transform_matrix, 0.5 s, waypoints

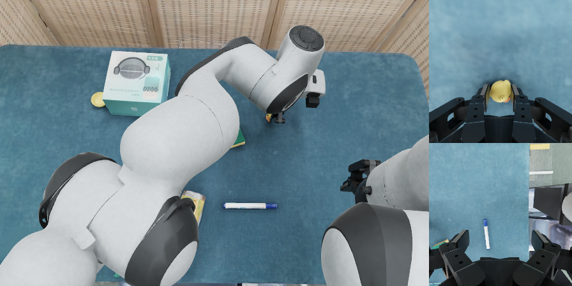R 329 -248 311, -3 -1 -100, -100 -1 3, 85. L 646 -167 31, 0 0 -100, -100 -4 1, 29. Camera 238 -17 853, 34 1 -94, 9 -100 2
right matrix: 0.013 -1.000 -0.029 0.329 -1.000 -0.013 -0.006 -0.248 0.005 0.029 -1.000 0.311; gripper: 0.085
left matrix: 0.036 -0.999 -0.005 0.646 -0.999 -0.036 -0.004 -0.167 0.003 0.005 -1.000 0.031; gripper: 0.029

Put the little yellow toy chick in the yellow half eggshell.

left matrix: 0.036 -0.999 -0.005 0.645 -0.999 -0.036 -0.004 -0.166 0.004 0.005 -1.000 0.033; gripper: 0.000
